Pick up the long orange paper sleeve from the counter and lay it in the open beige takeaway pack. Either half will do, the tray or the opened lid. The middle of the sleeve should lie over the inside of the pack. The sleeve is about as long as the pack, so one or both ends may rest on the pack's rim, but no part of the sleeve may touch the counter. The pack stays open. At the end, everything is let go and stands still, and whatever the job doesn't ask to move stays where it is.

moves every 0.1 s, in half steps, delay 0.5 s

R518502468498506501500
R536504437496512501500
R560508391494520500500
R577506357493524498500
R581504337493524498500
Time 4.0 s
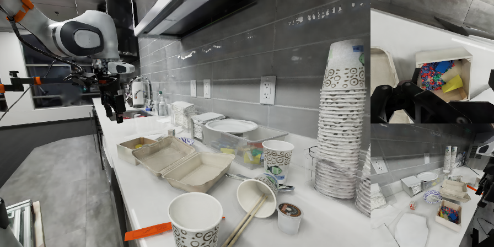C513 R433536418496599514432487572088e377430312

R580502331493524498500
R577502329493524498500
R576504332493524498500
R574506334491526498500
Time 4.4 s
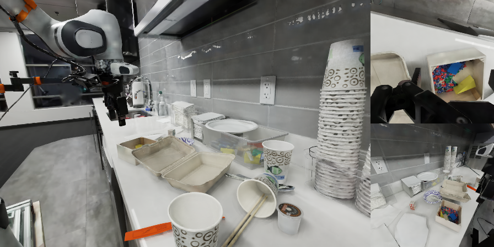C513 R439538410496599513437488577088e375431311

R575506336491526498500
R576508338491524498500
R576508338492524500500
R576508340492524500500
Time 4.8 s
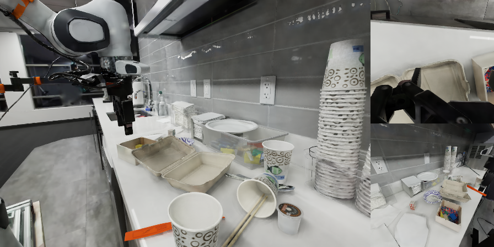C513 R455539384498600509451491587088e368434307

R581510341490524501500
R580508360490522501500
R578506375492520500500
R557504419494512502500
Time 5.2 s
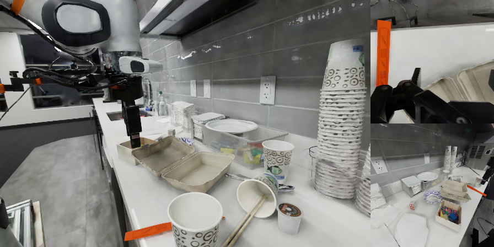C513 R466540362500600506463495593088e365434308

R539502455494504502500
R523500481
R518498491
R514496492
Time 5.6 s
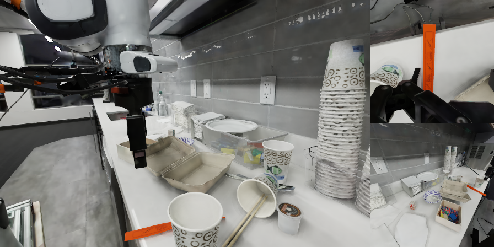C513 R476542339501600502476498597088e366433312

R512494492
R509496495
R507498496
R503500497
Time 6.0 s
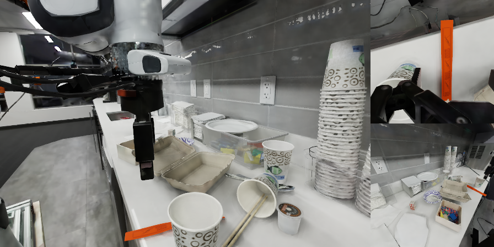C513 R480543333499600501481499598088e371431314

hold
hold
hold
hold
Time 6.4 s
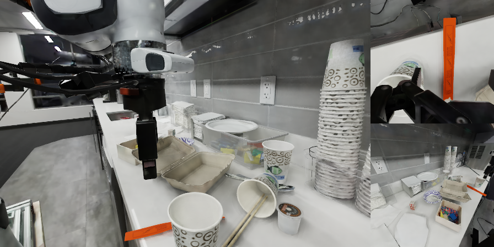C513 R482542332500600500480500598088e372431314

R489524505500498500464
R479550513500498500464
R472588517500494500461
R468618518500494500471
R471636515500494500482
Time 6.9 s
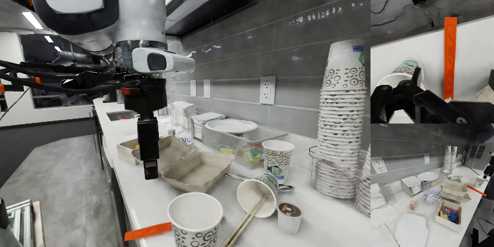C513 R482542332500600500479500598088e373431314

R478642511501496502492
R485630506
R490618503
R493578504
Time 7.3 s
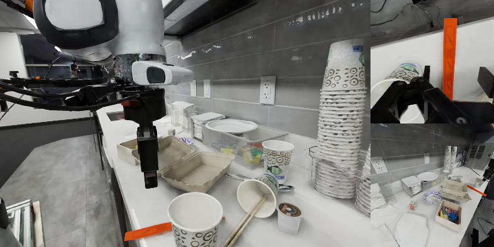C513 R481549333500600500478501597061e376430315

R493546506
R495518510
R497502511
R497496511
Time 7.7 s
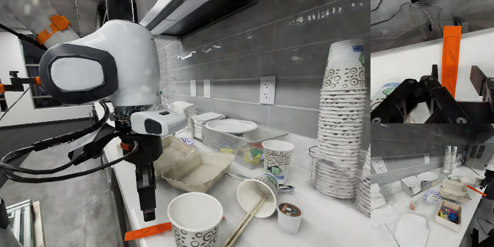C513 R479568334501600499475501597048e388428319

R496496509
R496496509
R498496507
R497496505
